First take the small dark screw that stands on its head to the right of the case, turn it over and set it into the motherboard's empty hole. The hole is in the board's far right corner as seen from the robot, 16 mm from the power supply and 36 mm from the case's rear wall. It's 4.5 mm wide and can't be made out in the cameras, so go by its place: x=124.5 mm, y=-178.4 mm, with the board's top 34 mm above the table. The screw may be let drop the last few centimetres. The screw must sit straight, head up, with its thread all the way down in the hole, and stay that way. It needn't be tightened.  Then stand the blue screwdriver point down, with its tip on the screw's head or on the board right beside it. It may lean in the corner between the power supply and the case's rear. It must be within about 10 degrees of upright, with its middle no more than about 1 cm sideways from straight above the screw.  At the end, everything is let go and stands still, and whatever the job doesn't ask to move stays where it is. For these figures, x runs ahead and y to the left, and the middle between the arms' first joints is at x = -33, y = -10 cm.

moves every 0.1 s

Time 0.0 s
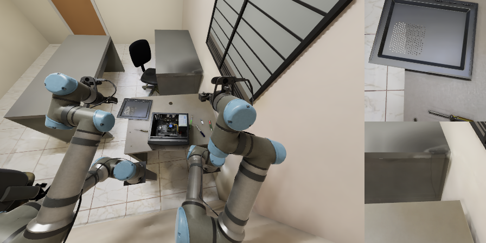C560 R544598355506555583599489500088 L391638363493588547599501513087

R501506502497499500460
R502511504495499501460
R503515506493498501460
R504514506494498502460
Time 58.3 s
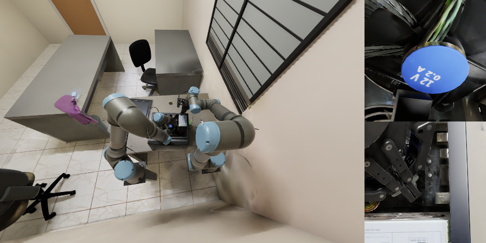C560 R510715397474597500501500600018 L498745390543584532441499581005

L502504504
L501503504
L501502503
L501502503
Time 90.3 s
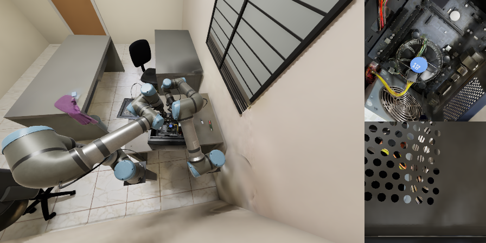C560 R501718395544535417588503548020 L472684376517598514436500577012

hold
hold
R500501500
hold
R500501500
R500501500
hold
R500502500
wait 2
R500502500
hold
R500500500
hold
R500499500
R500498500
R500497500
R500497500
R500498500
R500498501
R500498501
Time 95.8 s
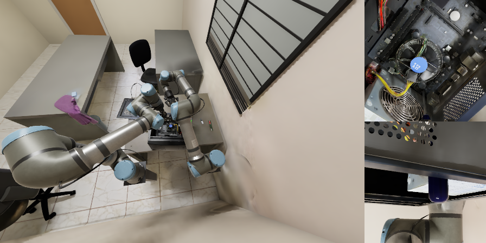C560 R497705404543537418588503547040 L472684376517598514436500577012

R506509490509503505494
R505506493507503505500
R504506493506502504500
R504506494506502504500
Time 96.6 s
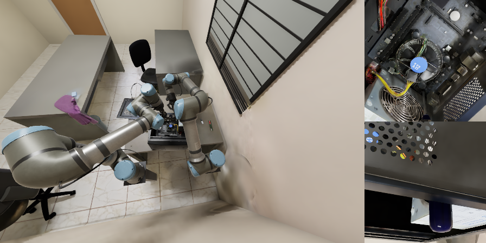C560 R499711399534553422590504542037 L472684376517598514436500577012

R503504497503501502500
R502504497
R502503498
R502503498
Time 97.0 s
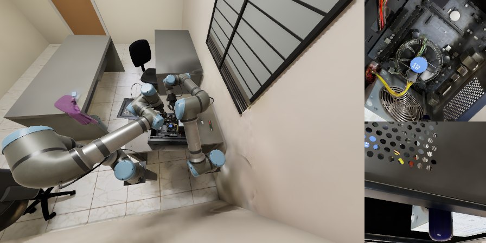C560 R500713398533555423591505542037 L472684376517598514436500577012

R502503498501500501500
R502503498
R501502498
R501502499
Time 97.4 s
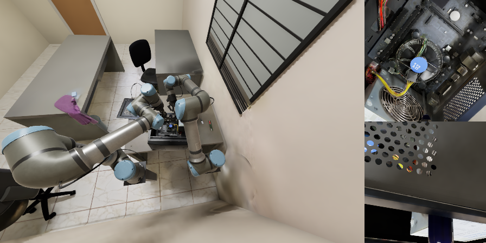C560 R500714397532556423591505542037 L472684376517598514436500577012

R501501499
R501501499501501500500
R501501499
R501501499
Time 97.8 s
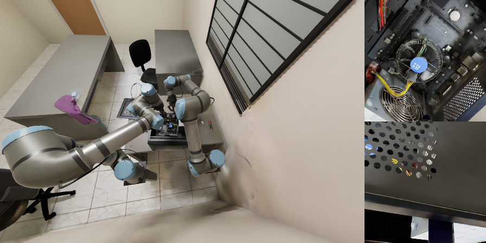C560 R500715397532556423591505541037 L472684376517598514436500577012

R501501499
R502501499
R502501499501500501500
R501501499
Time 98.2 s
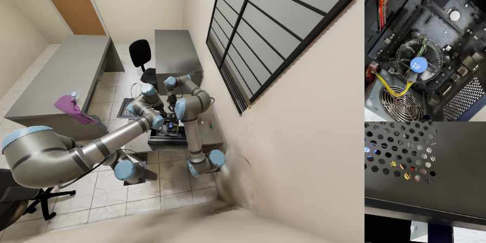C560 R501716396531556424591505541037 L472684376517598514436500577012

R501501499
R501502499
hold
hold
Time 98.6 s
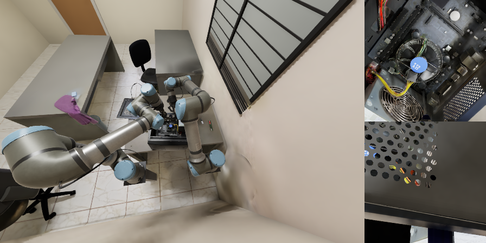C560 R501717396531557424591505541037 L472684376517598514436500577012

hold
hold
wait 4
R500500500501500500463
R500500500501500500463
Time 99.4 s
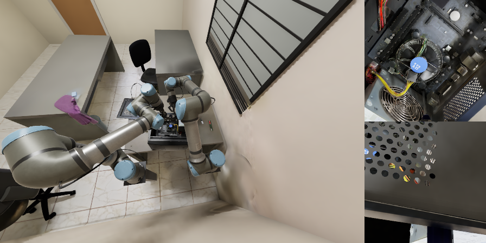C560 R501716396531557424591505541027 L472684376517598514436500577012

R500500500500500500464
R500500500500500500481
R500500500500500500481
R500501500500500500481
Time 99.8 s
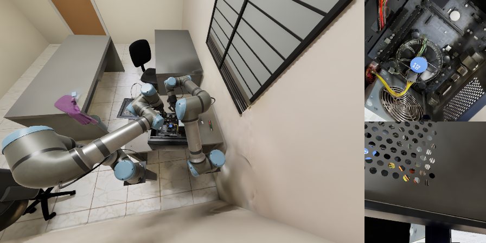C560 R501716396531557424591505541019 L472684376517598514436500577012

hold
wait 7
R500498499500495500490
R501496498501490501490
R502496498502484502490
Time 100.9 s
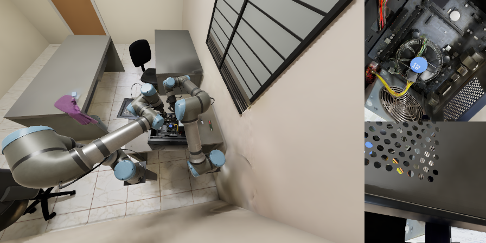C560 R501716396537558427587505548019 L472684376517598514436500577012

R503497499502481502490
R502498499502480502490
R502499499502480502490
R502499499502480502490
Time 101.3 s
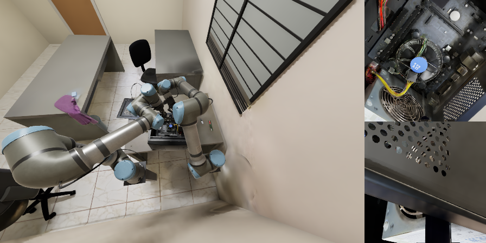C560 R502716395552561440573506568019 L472684376517598514436500577012

R502499500502479502490
R502498500502479502490
R502498500502480502490
R501499499501487501490
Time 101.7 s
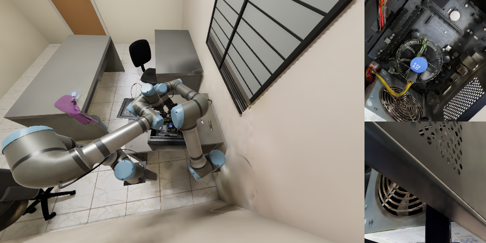C560 R503715395564563456553506585019 L472684376517598514436500577012

R500499499501495501490
hold
hold
hold
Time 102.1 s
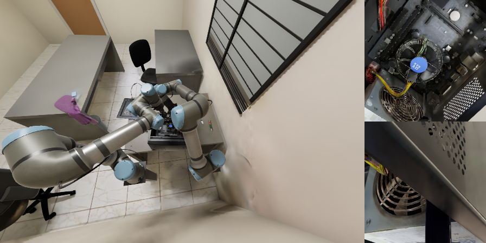C560 R503715395564564457551506586019 L472684376517598514436500577012

hold
R501500501499500500490
R501501501497500500490
R501501502497500501490
R501502501
R500502501
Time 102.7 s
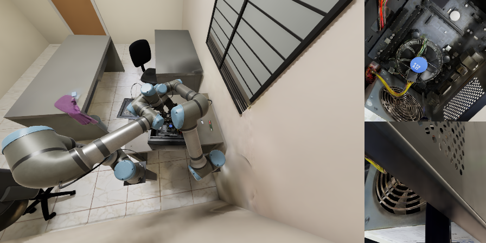C560 R503716396564563456551508586019 L472684376517598514436500577012

hold
R500501500
R500502500
R500502500
R500502499
R500502499
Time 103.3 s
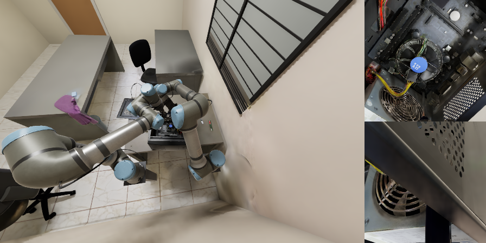C560 R503716396564563456551508586019 L472684376517598514436500577012

R500502500
hold
R500501500
R500501500
hold
R500501500
R500500500
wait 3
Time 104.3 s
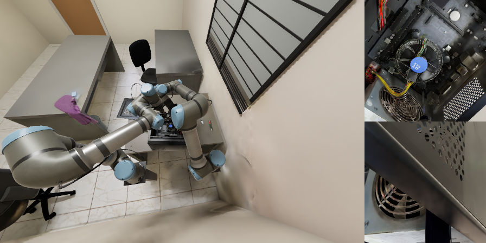C560 R503717396564563456551509586019 L472684376517598514436500577012

R500500500500500500514
R500500500500500500507
R500500500500500500507
hold
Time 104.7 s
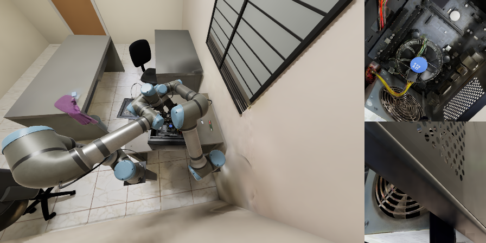C560 R503717396564563456551509586027 L472684376517598514436500577012

hold
hold
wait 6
R500500500500500500507
R500500500500500500507
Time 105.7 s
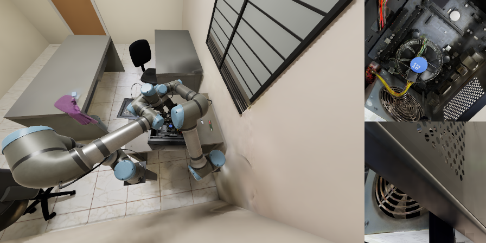C560 R503717396564563456551509586030 L472684376517598514436500577012

R500500500500500500507
hold
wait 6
R500498500500500500507
R500497500500500500507
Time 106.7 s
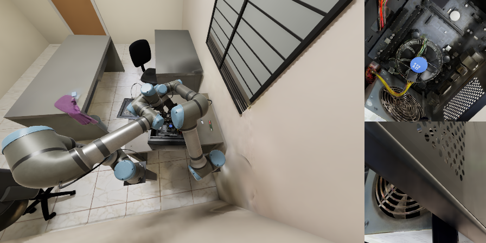C560 R503716396564563456551509586037 L472684376517598514436500577012

R499493501500500500510
R497490502
R493483505
R490478507
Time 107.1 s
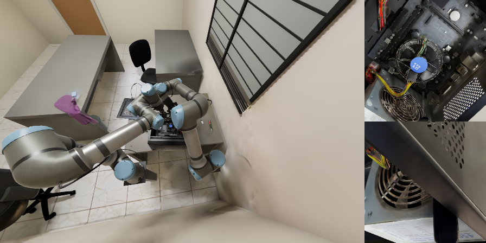C560 R502712397564563456551509586044 L472684376517598514436500577012

R485475511
R483476512
R488485508
R495494503
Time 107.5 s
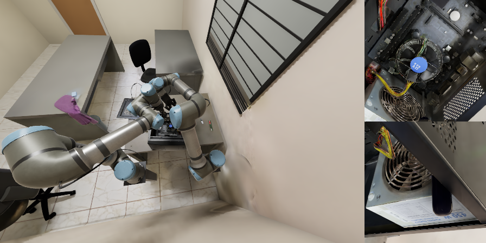C560 R497705400564563456551509586044 L472684376517598514436500577012

hold
hold
hold
hold
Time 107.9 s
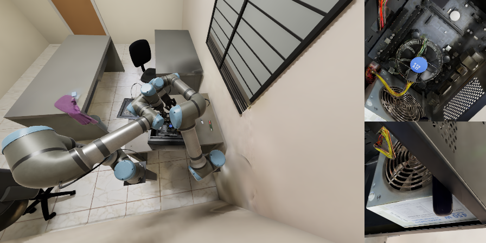C560 R497705400564563456551509586044 L472684376517598514436500577012

hold
hold
hold
hold
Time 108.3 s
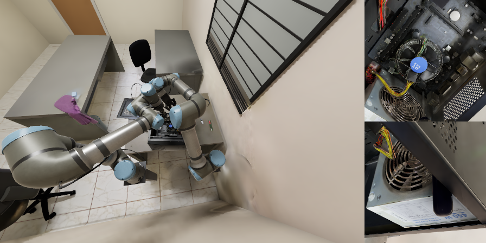C560 R497705400564563456551509586044 L472684376517598514436500577012

hold
hold
hold
hold
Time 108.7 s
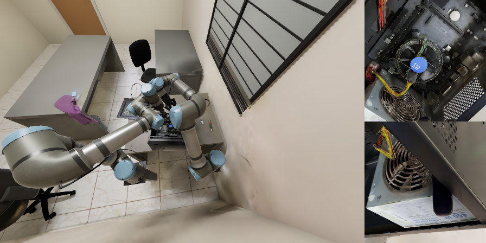C560 R497705400564563456551509586044 L472684376517598514436500577012

done
